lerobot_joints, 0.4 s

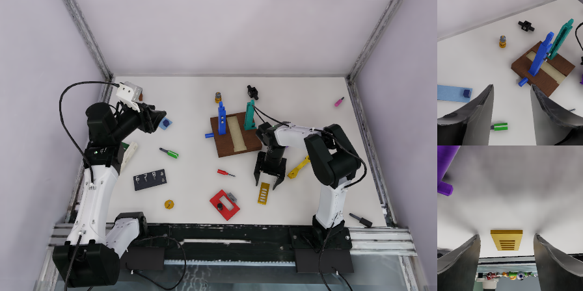R joints 28 111 63 -53 -10 41, 203 -139 11, -24 7 -97, -24 -97 -1, 58. L joints 4 54 49 -6 38 0, 318 229 318, 82 -56 -14, -54 -83 12, 38. Camera -185 27 990, 49 1 -87, 1 -100 -1
{"right_j1.pos": 27.8, "right_j2.pos": 111.3, "right_j3.pos": 63.1, "right_j4.pos": -52.8, "right_j5.pos": -10.0, "right_j6.pos": 41.3, "right_grip.pos": 66, "left_j1.pos": 3.7, "left_j2.pos": 54.2, "left_j3.pos": 49.4, "left_j4.pos": -6.5, "left_j5.pos": 37.6, "left_j6.pos": 0.4, "left_grip.pos": 44}

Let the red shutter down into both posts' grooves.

{"right_j1.pos": 27.8, "right_j2.pos": 111.3, "right_j3.pos": 63.1, "right_j4.pos": -52.8, "right_j5.pos": -10.0, "right_j6.pos": 41.3, "right_grip.pos": 18, "left_j1.pos": 3.7, "left_j2.pos": 54.2, "left_j3.pos": 49.4, "left_j4.pos": -6.5, "left_j5.pos": 37.6, "left_j6.pos": 0.4, "left_grip.pos": 43}
